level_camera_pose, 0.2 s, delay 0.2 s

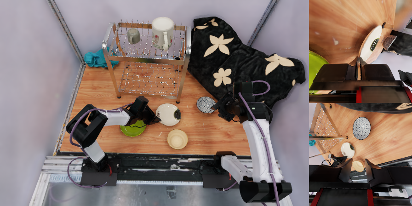R 282 723 388, -4 82 57, 73 41 -54, 44. L 8 912 432, 59 72 36, 62 -69 37, 5. Camera 942, -1 86 51, 100 2 0
R571681347496582557573541446044 L502728358559572536562431537005

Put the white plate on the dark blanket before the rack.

R571681347496582557574541446044 L504728357563569535560428534000
